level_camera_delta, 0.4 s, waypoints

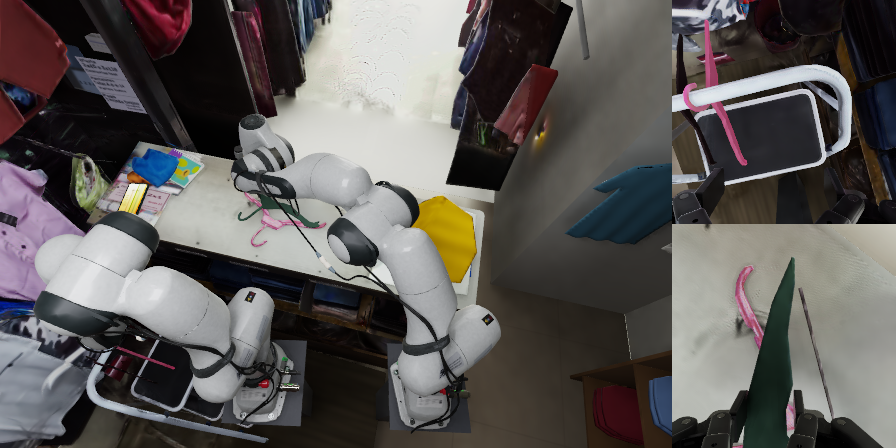R -266 1061 739, -9 100 4, 92 7 39, 41. L -685 1185 343, -7 100 7, 52 -3 86, 85. Camera 1184, -1 87 50, 100 1 0

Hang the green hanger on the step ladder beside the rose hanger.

R529478490501523507461 L517465544494517490499
